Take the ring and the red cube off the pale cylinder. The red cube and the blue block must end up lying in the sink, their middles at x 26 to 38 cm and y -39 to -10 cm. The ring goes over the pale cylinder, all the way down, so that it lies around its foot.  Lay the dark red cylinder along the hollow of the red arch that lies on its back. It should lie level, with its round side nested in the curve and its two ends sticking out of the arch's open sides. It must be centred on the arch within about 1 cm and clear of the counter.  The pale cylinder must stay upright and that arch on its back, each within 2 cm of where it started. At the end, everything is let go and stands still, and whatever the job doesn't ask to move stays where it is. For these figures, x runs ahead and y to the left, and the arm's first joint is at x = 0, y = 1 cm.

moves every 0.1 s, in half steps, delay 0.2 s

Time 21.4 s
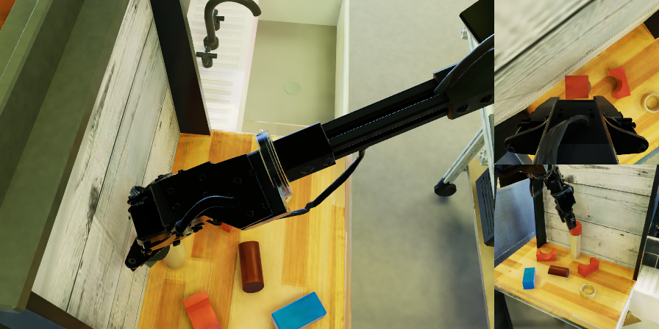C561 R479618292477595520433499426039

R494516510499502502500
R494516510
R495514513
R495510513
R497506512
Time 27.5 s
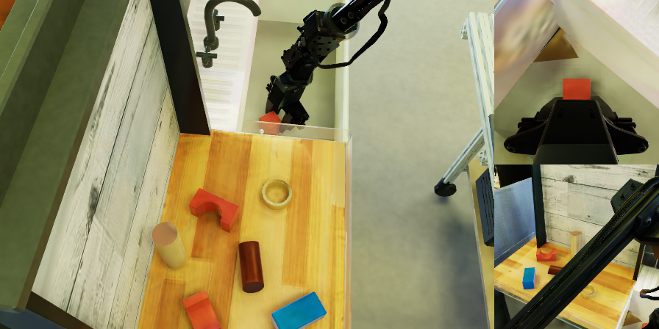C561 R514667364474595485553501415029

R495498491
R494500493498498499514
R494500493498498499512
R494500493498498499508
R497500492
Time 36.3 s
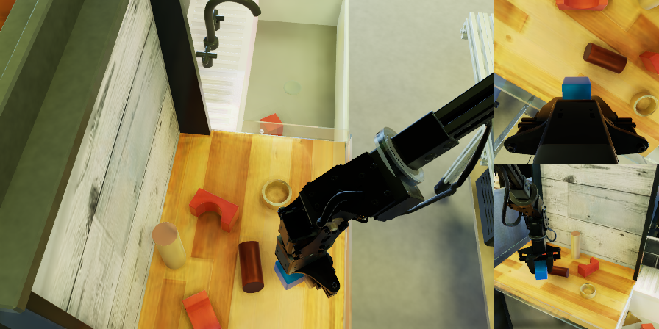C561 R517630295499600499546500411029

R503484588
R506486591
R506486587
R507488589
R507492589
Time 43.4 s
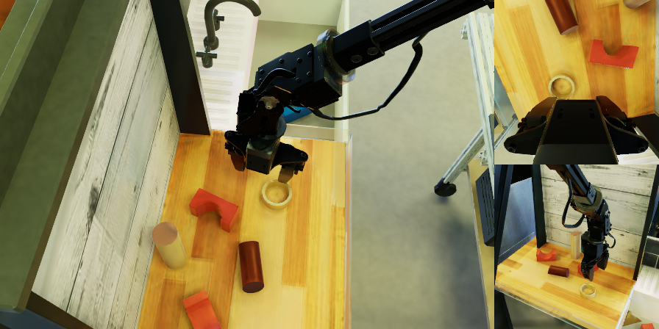C561 R505633319498600499596502473045

R491510442502468496500
R492512445502470496500
R499510461502480496500
R499512470501480498500
R498512473501480498500
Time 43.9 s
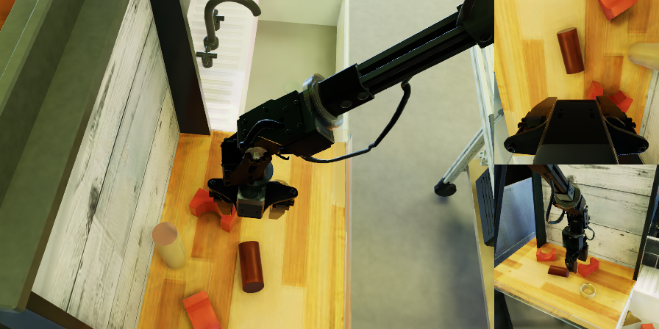C561 R501634307498600499600501493045

R499512476501482498500
R501512477501484498500
R500510478501484498500
R500508485501488498500
R503512488501490498500
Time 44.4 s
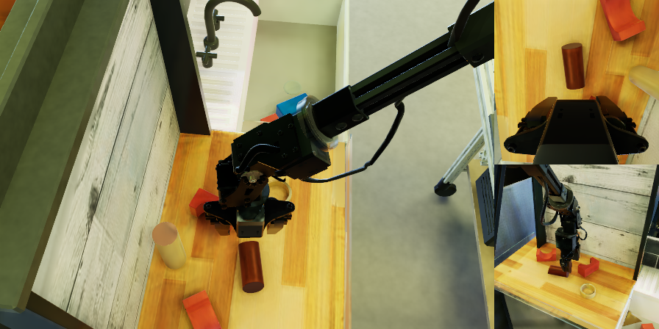C561 R500636303499600499600501504045

R504516491501490498500
R504516491501490498500
R503510493501492498500
R502504494
R500504494
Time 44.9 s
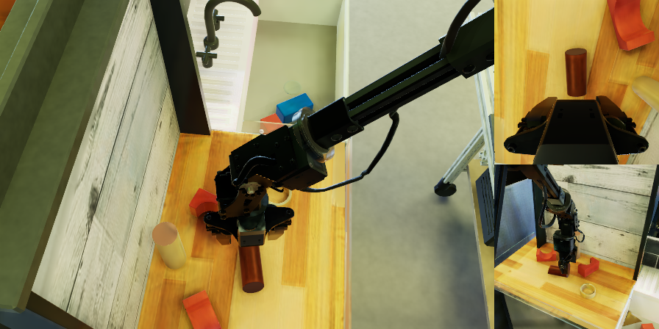C561 R501638302501600499600499509045

R502504494
R502502494
R502502496
hold
hold
hold
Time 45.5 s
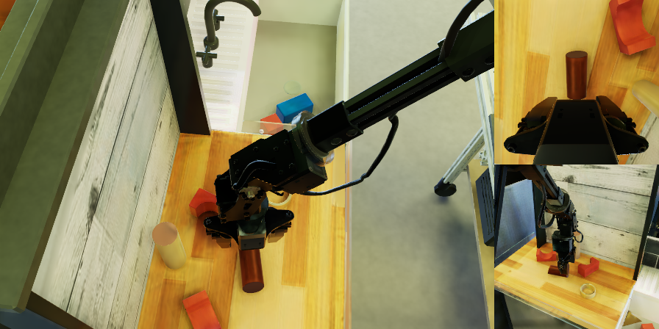C561 R501639301501600499599499510045

R500510500
R500518500
R502520501
R502518501
R500516500
R503516499
R501516498
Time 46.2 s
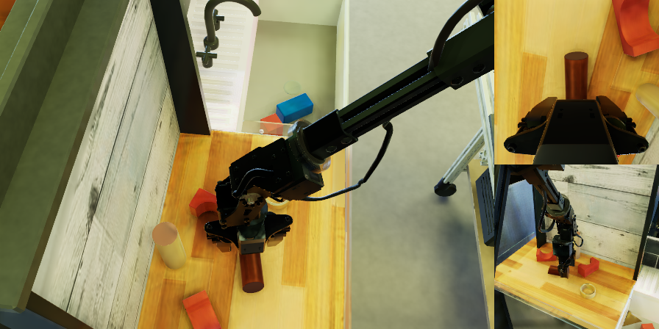C561 R501643301501600500599499511045

R501512498
R500506500500502500472
R500500500500502500472
R499500502500502500483
R500500500500500500491
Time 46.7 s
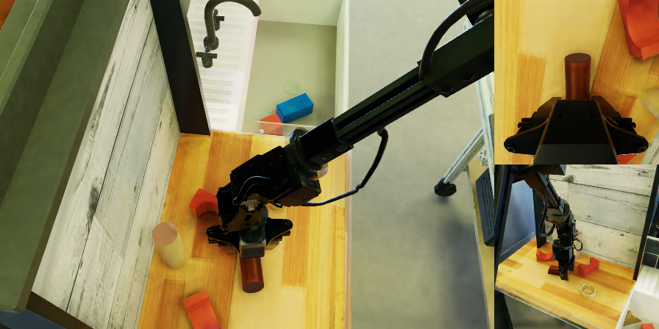C561 R501645301501600500599499511027

R498498499500502500491
R500500500500502500491
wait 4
R498472499500508500490
R499446497501518503490
R493440491500530504490
R487440484500536506490
R488456476499538502490
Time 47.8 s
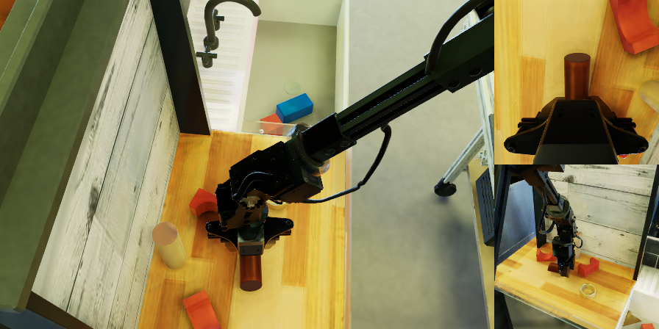C561 R501639300500600500600500494027

R487466469499536502490
R490482466500536500490
R494494461501538498490
R492498462500538500490
R494500463500536500490
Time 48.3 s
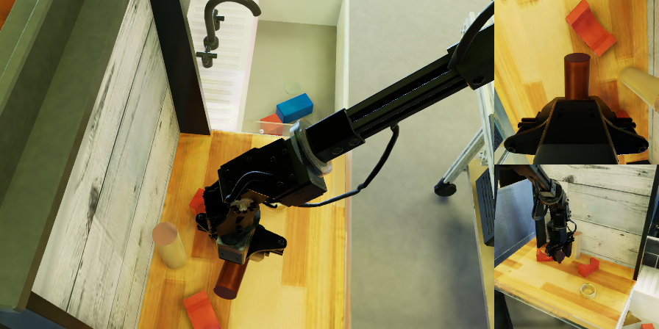C561 R498633293499600499591501459027

R495502465501538498490
R494502467501538498490
R493504469501536498490
R495506470501536498490
R496506472501538498490
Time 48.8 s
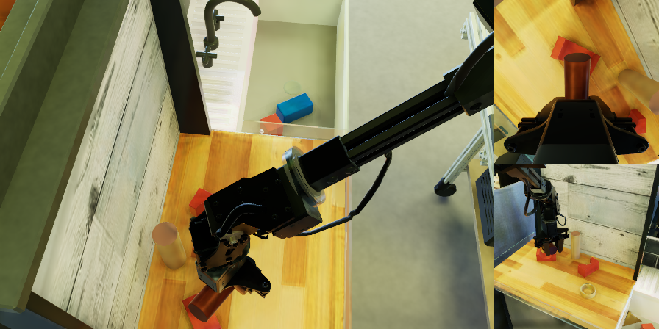C561 R496633285498600498571500430027

R495506474501538498490
R499512480503536497490
R500516485503534499490
R502522490501518498490
R502524496
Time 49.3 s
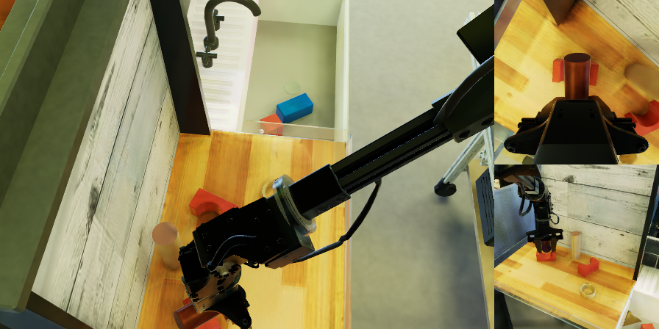C561 R495635280499600499546500411027

R500524500
R498520499
R500518500
R500516500
R500514500
